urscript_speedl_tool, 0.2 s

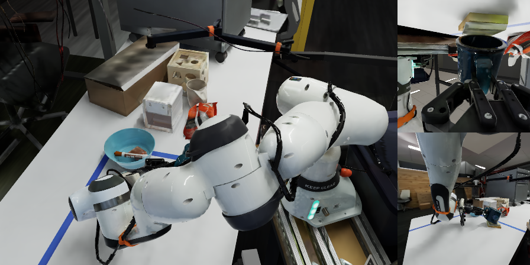R -63 874 830, 77 18 61, -62 -3 79, 24. Camera 987, 0 66 75, 100 0 0

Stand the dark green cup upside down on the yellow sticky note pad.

speedl(in_tool([0.020, 0.001, -0.003, 0.00, 0.02, 0.01]), a=5)
rq_move(255)
